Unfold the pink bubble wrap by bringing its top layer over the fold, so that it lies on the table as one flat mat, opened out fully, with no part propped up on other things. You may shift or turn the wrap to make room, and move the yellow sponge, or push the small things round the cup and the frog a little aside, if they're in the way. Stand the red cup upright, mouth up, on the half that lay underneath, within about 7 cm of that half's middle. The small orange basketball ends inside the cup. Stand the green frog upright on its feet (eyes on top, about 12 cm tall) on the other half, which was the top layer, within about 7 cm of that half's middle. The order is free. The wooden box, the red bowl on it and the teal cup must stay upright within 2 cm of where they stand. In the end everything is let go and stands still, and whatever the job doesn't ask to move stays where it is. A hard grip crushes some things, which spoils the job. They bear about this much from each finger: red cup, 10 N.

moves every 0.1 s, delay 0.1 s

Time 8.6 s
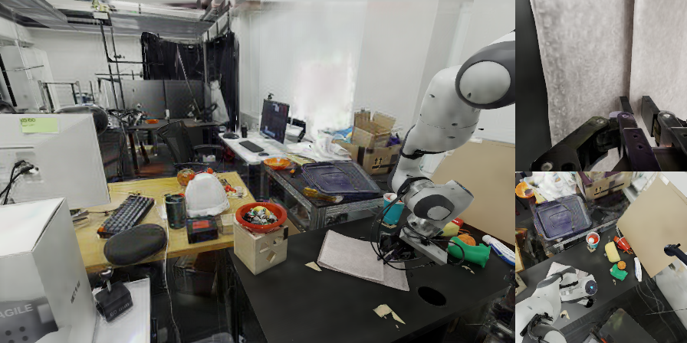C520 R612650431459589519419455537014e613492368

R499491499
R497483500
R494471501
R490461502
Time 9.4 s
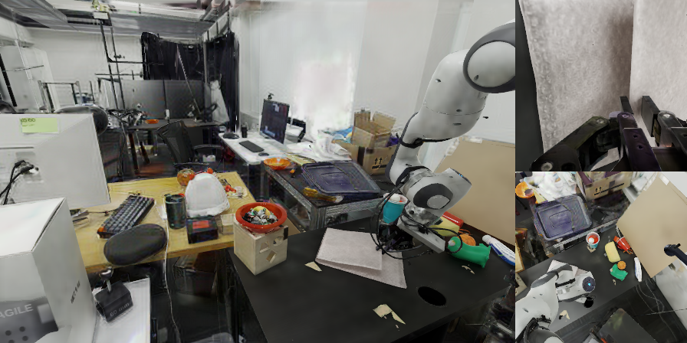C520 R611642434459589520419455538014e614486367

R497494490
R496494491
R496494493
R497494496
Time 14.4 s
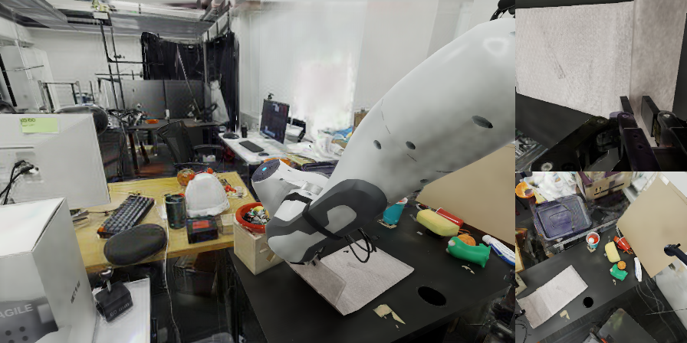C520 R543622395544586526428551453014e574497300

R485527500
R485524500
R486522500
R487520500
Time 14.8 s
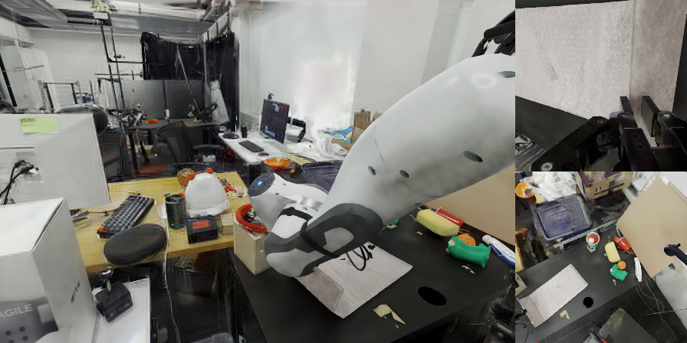C520 R542627395545585528429553453014e574502301

R488519499
R488519498500502502490
R488520498500502503490
R488520497500502503490
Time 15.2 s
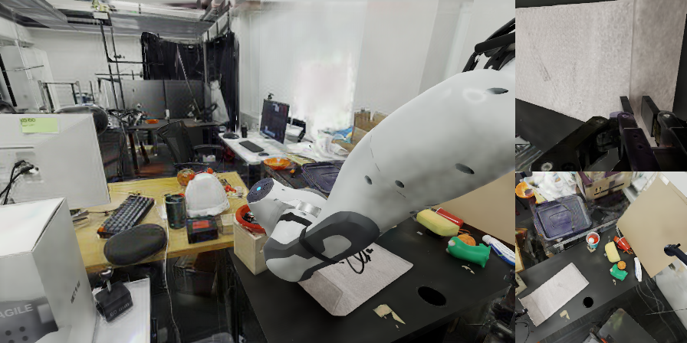C520 R542630396546584528430554453014e574504302

R488518497500502503490
R488515497499502503490
R487513497499501503490
R487511497499501503490
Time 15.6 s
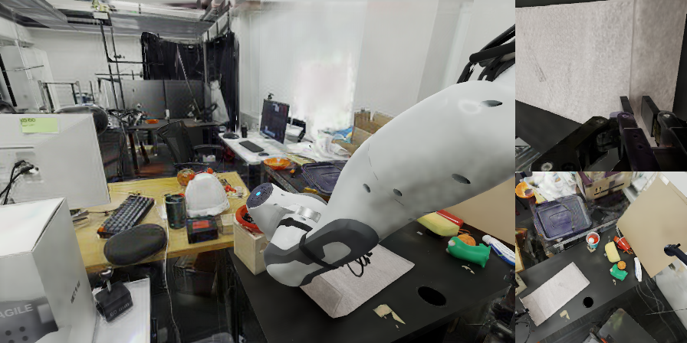C520 R542632396546584529430554454014e573506302

R487510497499502503490
R487510497499502503490
R489509498499501503490
R493506499
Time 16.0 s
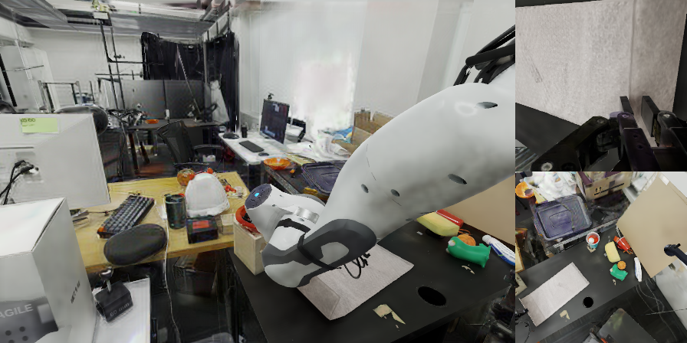C520 R540634395545585527428552454014e573507303

R497503500
hold
hold
hold
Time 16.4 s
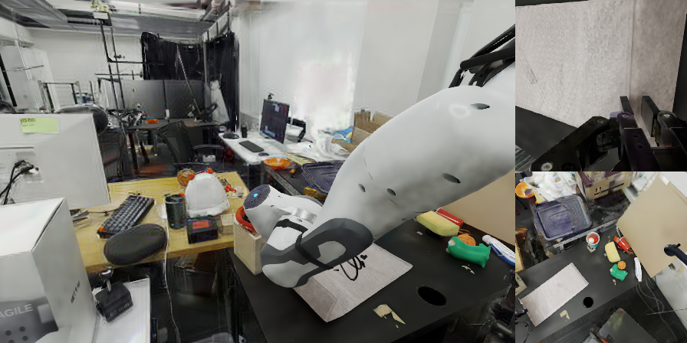C520 R539635395544586527428551454014e574507304

hold
R497500497501500500532
R494500495501500500532
R486498491501500500540
R481495487501500499540
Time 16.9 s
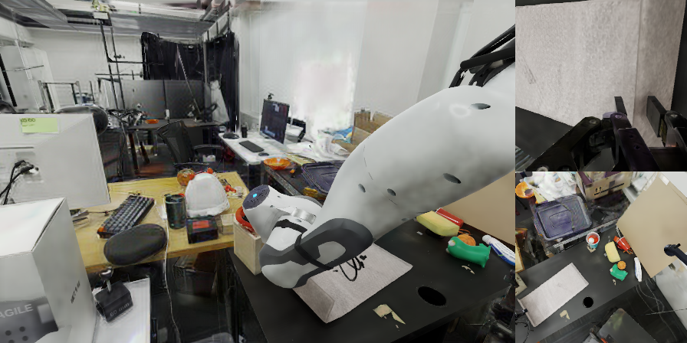C520 R537635394543586527427551454033e574508304

R480485486500500499540
R482476486500500499540
R488460490498500502533
R495445493496500505524
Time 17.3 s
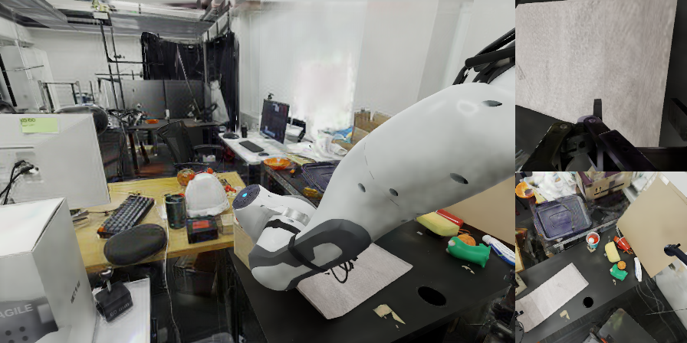C520 R530632391541587527426549454071e574505303

R504431496493501509515
R512423495489500512505
R517421494486500515500
R520423491485499517500
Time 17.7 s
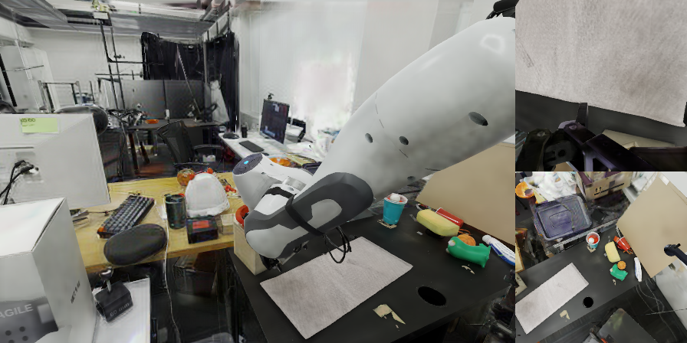C520 R527614394533592523421540453086e576492303

R519445488488499513500
R517468485491498508500
R513487484495498504500
R510499486497497502500
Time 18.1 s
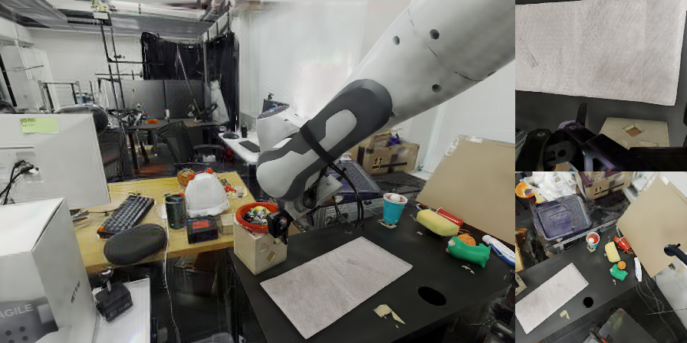C520 R531599393524596514417528451086e580477303

R507503488498497502500
R505502490499497502500
R505499493
R504497496
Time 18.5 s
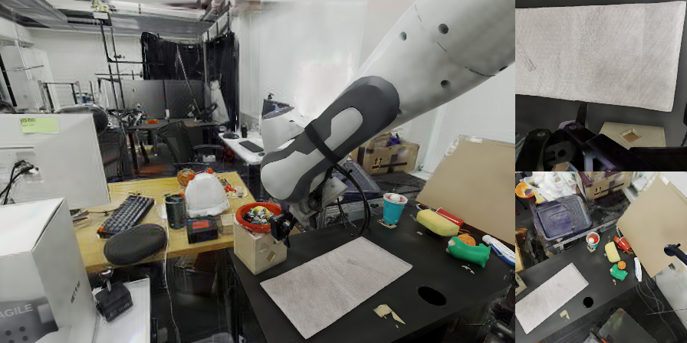C520 R532601391523596515418527449086e581476302

R502495499
R501495501
R500496502
R500498502
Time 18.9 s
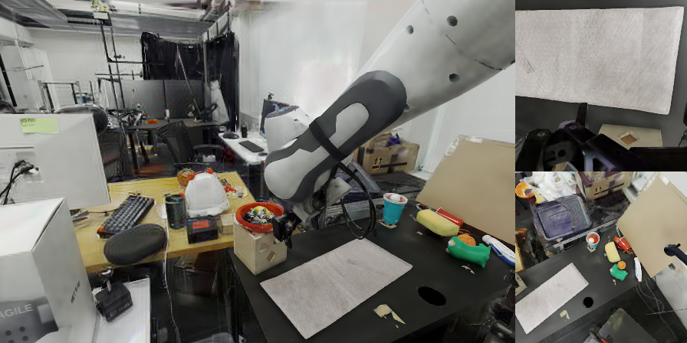C520 R532600390522597514418526448086e581474302

R500500503
R500501502
R500502502
R500502502
R500502502
R500502502
R500502502
R500502502
R500502502
R499501501
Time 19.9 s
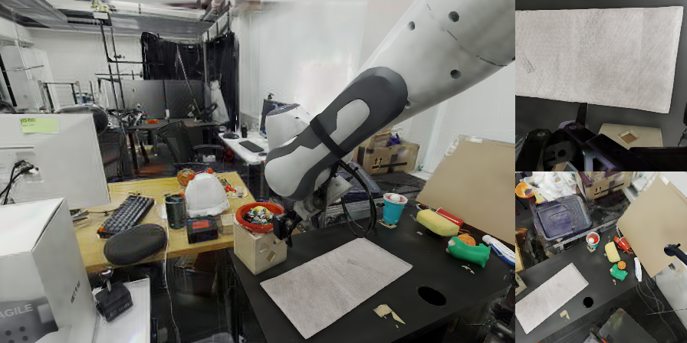C520 R532600390522597514418526449086e582474302

R499501501
R498500501
R498500501
R498499501
R498500500
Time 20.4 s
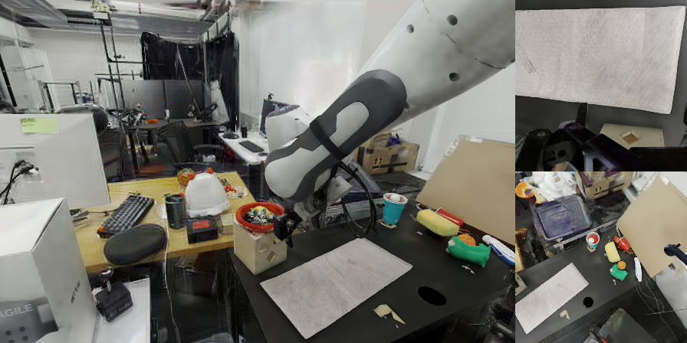C520 R532600391522596514418526449086e581474302

hold
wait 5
R502500502499502500500e500500502
R508502509500506500500e500501507
R518505520501513500500e499503514
